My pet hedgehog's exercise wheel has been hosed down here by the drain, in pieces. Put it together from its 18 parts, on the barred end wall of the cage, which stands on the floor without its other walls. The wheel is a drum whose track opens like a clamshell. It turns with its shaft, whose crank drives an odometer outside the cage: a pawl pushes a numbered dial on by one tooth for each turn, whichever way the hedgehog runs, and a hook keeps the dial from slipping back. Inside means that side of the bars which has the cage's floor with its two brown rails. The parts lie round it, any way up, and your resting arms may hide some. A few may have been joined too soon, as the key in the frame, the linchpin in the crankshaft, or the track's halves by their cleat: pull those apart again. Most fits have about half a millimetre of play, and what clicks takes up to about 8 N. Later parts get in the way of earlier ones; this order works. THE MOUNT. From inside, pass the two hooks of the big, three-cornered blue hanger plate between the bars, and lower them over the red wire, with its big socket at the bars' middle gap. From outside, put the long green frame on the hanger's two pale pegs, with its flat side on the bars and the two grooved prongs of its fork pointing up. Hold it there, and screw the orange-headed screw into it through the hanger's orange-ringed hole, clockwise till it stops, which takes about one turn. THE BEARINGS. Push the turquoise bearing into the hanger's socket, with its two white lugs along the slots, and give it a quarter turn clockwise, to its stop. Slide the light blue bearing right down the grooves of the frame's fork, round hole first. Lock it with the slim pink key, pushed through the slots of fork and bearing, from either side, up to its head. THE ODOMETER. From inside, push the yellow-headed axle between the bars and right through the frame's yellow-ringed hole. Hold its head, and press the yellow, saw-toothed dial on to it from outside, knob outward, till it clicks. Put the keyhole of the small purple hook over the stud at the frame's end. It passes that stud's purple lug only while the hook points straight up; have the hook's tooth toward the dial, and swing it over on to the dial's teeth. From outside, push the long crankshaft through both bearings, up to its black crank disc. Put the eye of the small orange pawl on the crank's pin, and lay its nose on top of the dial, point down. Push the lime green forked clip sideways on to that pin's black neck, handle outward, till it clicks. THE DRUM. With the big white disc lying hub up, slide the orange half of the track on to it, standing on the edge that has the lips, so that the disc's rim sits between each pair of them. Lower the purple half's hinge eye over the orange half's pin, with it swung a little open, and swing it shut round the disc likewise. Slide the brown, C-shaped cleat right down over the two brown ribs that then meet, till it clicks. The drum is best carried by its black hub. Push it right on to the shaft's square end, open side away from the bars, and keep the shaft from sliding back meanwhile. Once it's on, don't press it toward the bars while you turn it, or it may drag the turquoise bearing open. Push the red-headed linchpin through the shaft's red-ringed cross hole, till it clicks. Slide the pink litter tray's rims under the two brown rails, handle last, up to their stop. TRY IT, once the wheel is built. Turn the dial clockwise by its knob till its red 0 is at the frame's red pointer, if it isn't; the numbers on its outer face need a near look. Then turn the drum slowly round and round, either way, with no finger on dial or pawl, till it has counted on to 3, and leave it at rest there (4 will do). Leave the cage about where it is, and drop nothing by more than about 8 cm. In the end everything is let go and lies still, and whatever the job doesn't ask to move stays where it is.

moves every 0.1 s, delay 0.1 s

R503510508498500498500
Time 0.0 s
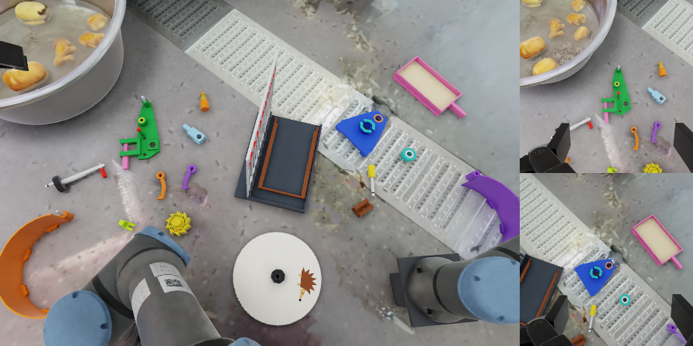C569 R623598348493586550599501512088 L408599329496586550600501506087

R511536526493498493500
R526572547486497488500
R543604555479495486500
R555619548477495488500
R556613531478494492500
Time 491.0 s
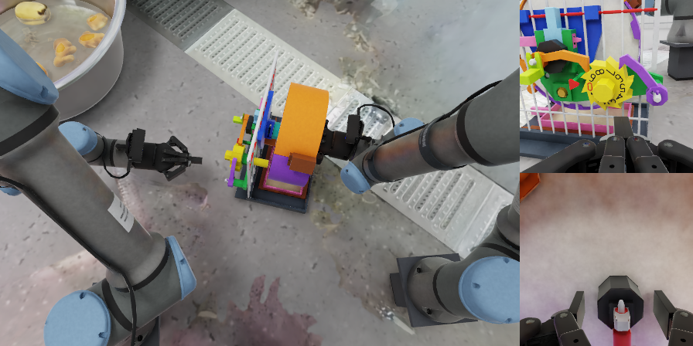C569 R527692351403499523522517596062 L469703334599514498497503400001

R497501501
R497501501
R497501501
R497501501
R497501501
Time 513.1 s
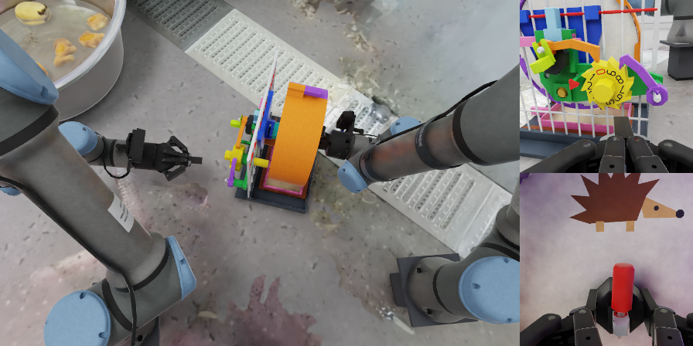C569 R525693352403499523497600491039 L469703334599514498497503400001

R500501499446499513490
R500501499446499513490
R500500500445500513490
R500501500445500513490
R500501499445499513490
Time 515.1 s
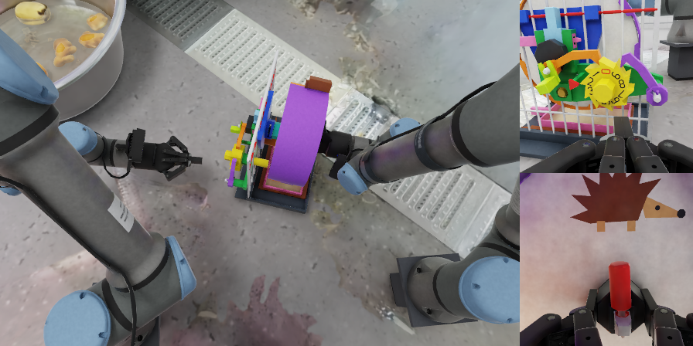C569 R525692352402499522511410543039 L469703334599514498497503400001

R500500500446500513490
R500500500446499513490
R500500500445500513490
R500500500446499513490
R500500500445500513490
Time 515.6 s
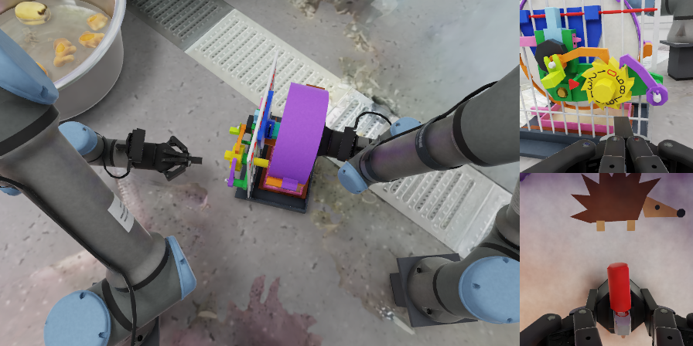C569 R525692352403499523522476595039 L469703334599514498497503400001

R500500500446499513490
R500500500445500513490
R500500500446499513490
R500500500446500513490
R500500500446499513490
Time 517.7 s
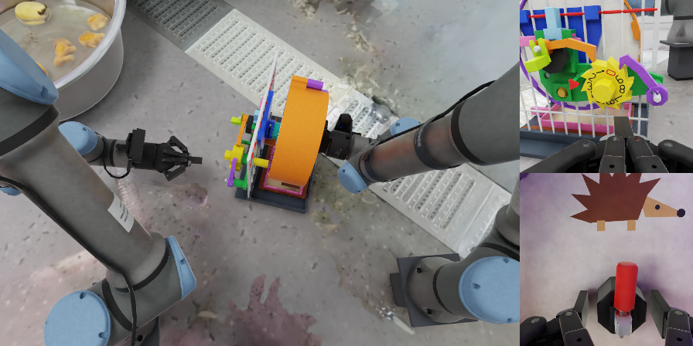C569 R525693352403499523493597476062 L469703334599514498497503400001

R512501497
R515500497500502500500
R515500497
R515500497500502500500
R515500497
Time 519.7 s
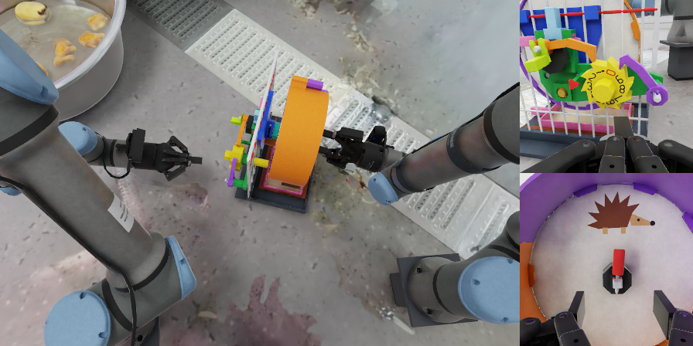C569 R548693347405500532492597476062 L469703334599514498497503400001

R509500498500502500500
R507500498
R506500498
R506500499
R507500499
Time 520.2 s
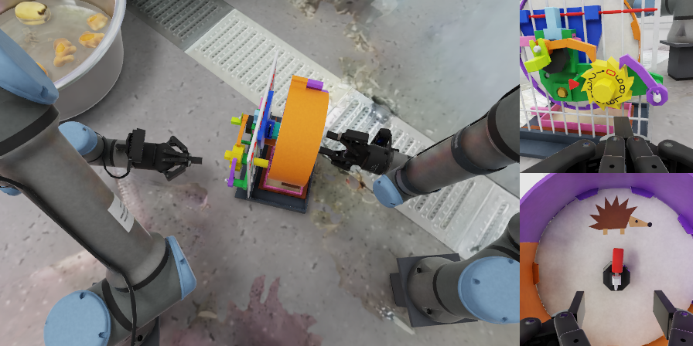C569 R551693346406500534491597477062 L469703334599514498497503400001

R506500499
R505500499500501500500
R505500499
R504500499
R504500499
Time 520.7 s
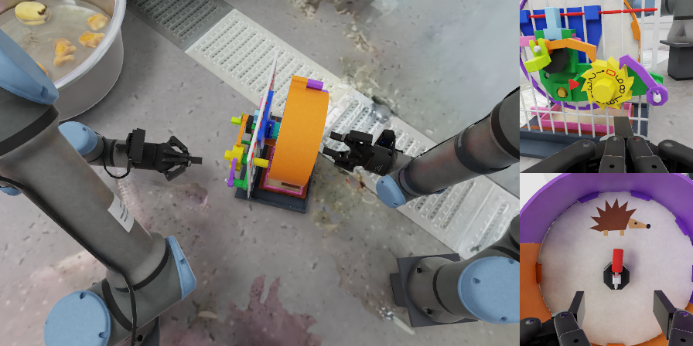C569 R554693346406500534491597477062 L469703334599514498497503400001

R503500499
R504500499
R503500499
R504500499500501500500
R503500499
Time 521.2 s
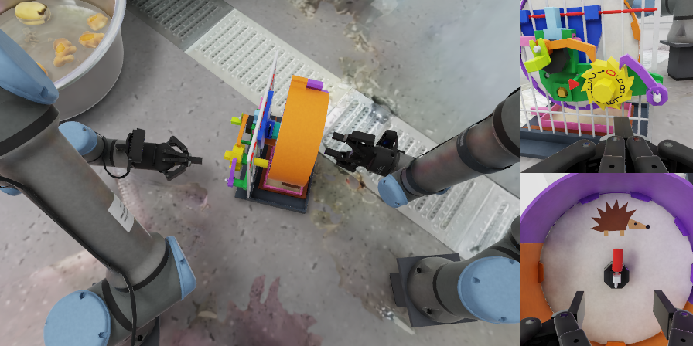C569 R555693345406499534491597477062 L469703334599514498497503400001

R503500500
R503499500
R503499499
R503500499
R503500499
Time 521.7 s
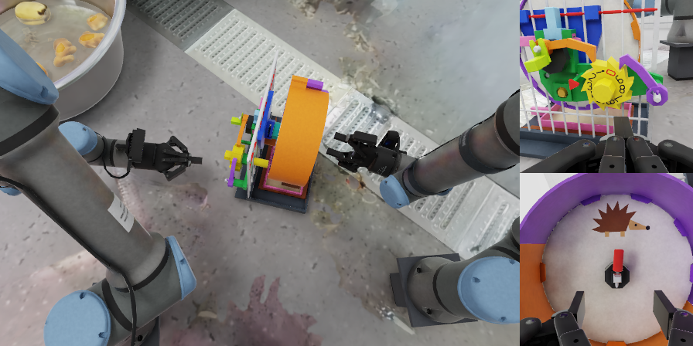C569 R556693345406500535491597477062 L469703334599514498497503400001

R503500500
hold
hold
hold
hold
L500500500500500500540
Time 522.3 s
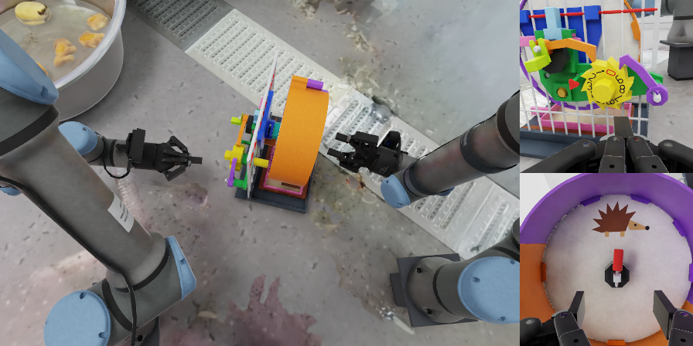C569 R557693345406499535491597477062 L469703334599514498497503400001

L500500500500500500540
L500500500500500500540
L500500500500500500540
L500500500500500500540
L500500500500500500540
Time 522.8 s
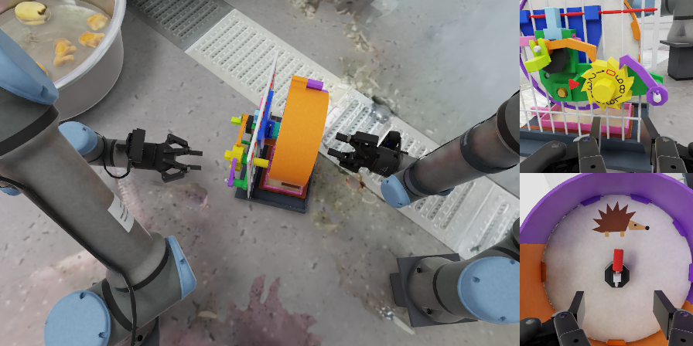C569 R557693345406499535491597477062 L469703334599514498497503400048

L500500500500500500539
L500500500500500500528
L500500500500500500516
hold
hold
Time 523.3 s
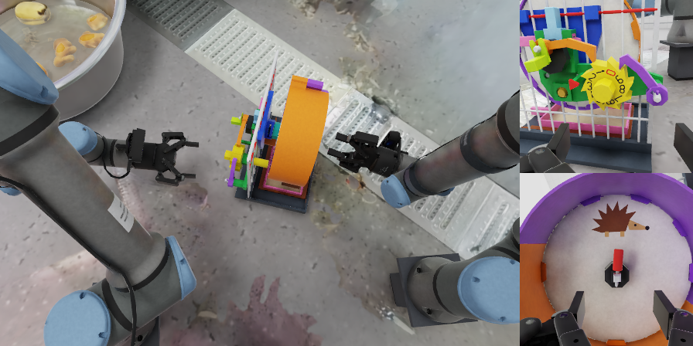C569 R557693345406499535491597477062 L469703334599514498497503400088

hold
hold
hold
hold
hold
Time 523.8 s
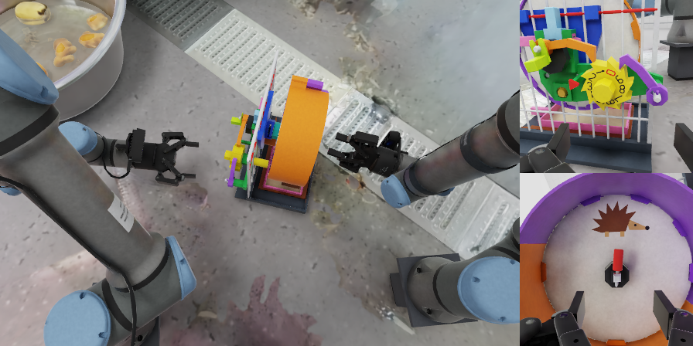C569 R557693345406499535491597477062 L469703334599514498497503400088

hold
hold
hold
hold
hold
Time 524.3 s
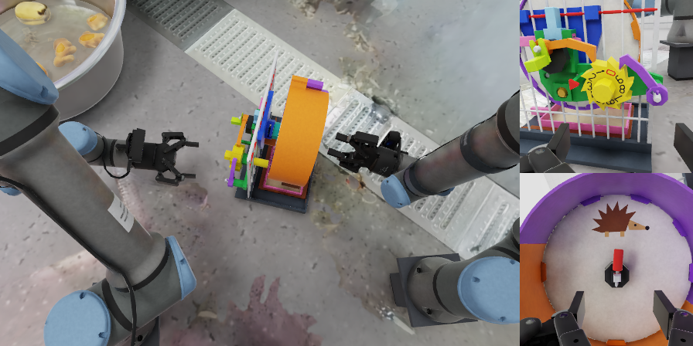C569 R557693345406499535491597477062 L469703334599514498497503400088

hold
hold
hold
hold
hold
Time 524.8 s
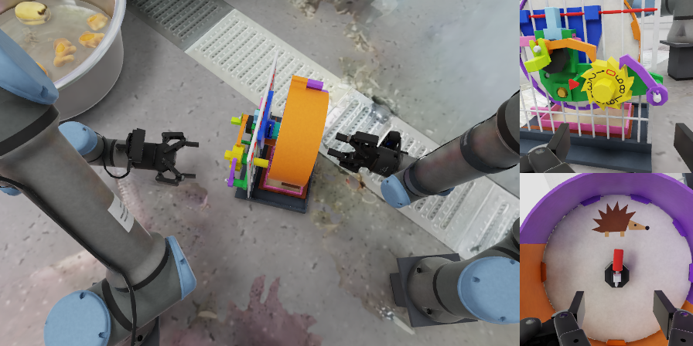C569 R557693345406499535491597477062 L469703334599514498497503400088

done
